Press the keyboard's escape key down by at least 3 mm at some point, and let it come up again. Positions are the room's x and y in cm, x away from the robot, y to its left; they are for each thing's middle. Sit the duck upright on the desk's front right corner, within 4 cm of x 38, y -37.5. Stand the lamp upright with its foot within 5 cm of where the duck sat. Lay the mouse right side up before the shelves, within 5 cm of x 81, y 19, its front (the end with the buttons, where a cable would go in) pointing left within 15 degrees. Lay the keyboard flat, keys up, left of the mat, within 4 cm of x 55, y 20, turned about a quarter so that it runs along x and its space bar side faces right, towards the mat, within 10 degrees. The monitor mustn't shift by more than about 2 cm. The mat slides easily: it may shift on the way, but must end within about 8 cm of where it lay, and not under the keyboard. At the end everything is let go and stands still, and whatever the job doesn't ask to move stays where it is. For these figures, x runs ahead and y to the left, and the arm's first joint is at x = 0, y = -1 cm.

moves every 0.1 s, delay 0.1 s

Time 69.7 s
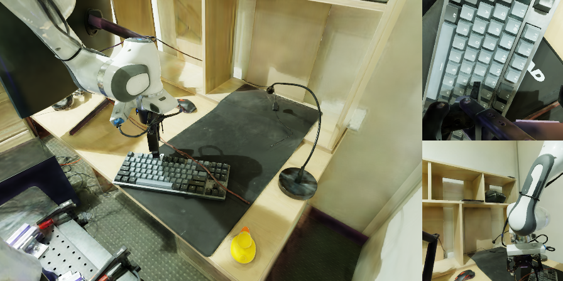C540 R460640400501599490492510599088e411491339

R538503477497525500500e526506493
R518502491499515501500e515504496
R503501501500507501500
R496500505500503501500
R495499505
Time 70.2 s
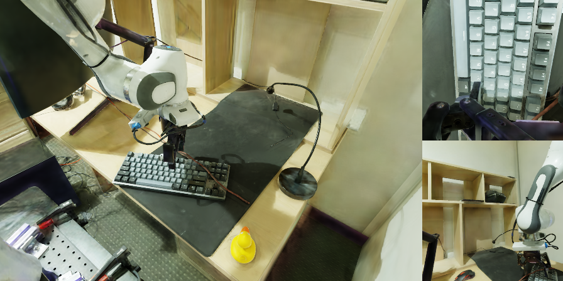C540 R473641391499599487518513597088e420493337

R497499504
R498499503
R499499502
hold
hold
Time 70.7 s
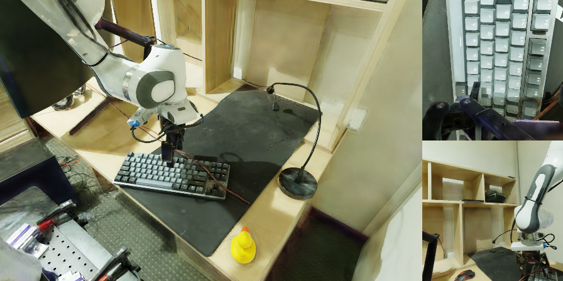C540 R472641393498599487519513597088e420493337

hold
hold
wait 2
R500503501
R500505503
R501507504
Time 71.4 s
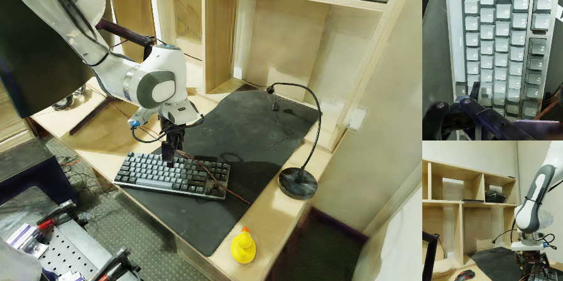C540 R472641393498599487519513597088e420493337

R501509504
R501510504
R501510504
R501510504
R502510504
